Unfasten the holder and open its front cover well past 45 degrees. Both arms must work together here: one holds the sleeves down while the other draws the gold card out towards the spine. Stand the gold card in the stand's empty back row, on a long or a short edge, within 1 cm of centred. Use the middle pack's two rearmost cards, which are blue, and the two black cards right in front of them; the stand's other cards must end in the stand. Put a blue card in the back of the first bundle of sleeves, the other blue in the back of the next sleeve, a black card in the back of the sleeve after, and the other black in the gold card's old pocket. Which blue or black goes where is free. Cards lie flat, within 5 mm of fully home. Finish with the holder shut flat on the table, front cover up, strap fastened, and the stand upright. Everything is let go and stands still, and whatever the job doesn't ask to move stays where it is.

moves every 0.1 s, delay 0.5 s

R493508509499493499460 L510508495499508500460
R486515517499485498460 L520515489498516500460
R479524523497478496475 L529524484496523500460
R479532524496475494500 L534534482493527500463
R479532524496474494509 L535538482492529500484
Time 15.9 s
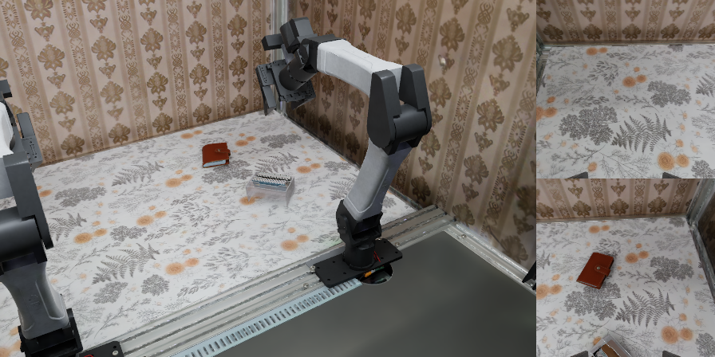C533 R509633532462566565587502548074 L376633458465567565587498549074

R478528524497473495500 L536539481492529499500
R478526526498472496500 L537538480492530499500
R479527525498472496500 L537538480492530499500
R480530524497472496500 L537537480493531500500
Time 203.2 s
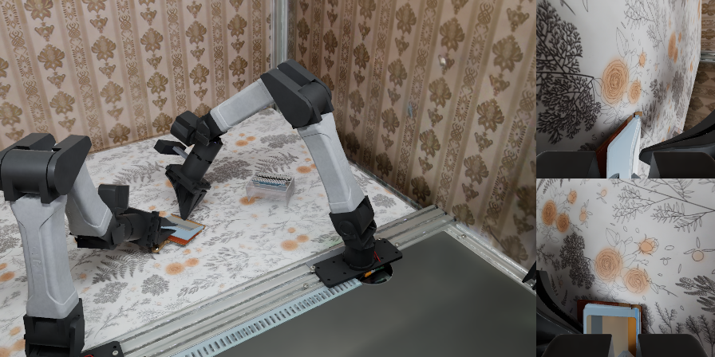C533 R452684489447581474539551577000 L448684481532552579519415549011

L498511494496500502505
L498511494496500502505
R501501502 L498511493496500502505
R501501502 L498511494496500502505
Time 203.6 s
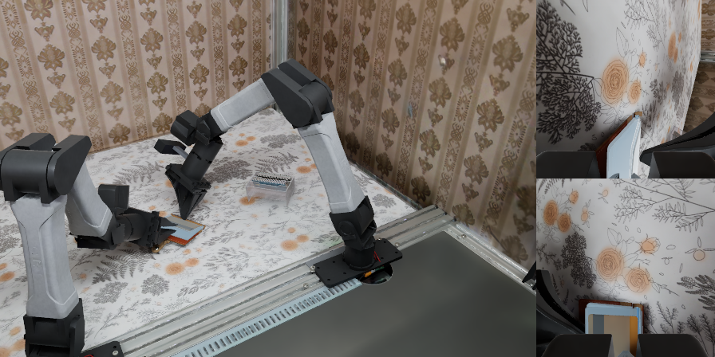C533 R452684489447581474539551577000 L448684481532552579519415549011

R501502502 L498511493496500502505
R501503501 L498511494496500502505
R502504502 L498511493496500502505
R502505502 L498511494496500502505
R502506502 L498511493496500502505
R502505502 L498511493496500502505
R502505502 L498511493496500502505
R502505502 L498511493496500502505
R501505502 L498511494496500502505
R502505502 L498511493496500502505
R502505502 L498511493496500502505
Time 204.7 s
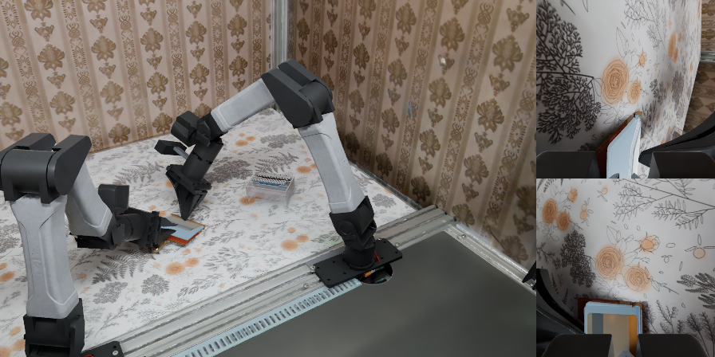C533 R452684488447581474539551577000 L448684481532552579519415549011

R501505502 L498511493496500502505
R501505502 L498511494496500502505
R501505502 L498511493496500502505
R501505502 L498511493496500502505
R501505502 L498511493496500502505
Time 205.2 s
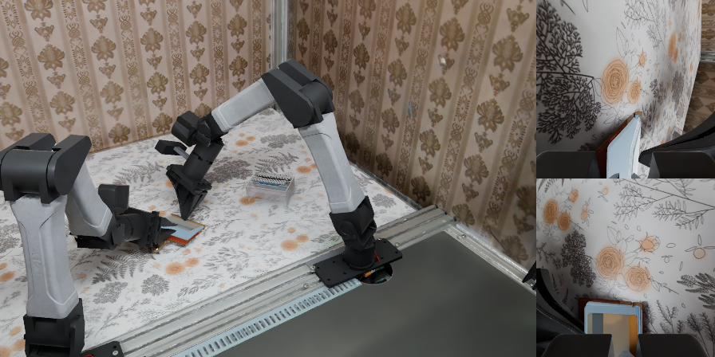C533 R452684488446580474539551577000 L448684481532552579519415549011

R501505502 L498511494496500502505
R501504502 L498511494496500502505
R502504500 L498511494496500502505
R501503499 L498511493496500502505
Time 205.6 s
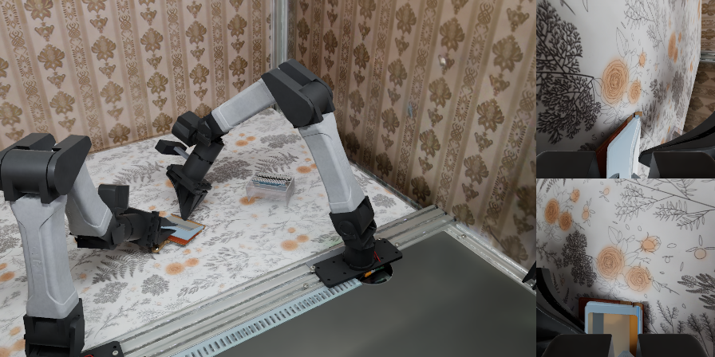C533 R452684489446580474538551577000 L448684481532552579519415549011

R501502498 L498511494496500502505
R501503498 L498511493496500502505
R500502498 L498511494496500502505
R501502498 L498511493496500502505
R500502498 L498511493496500502505
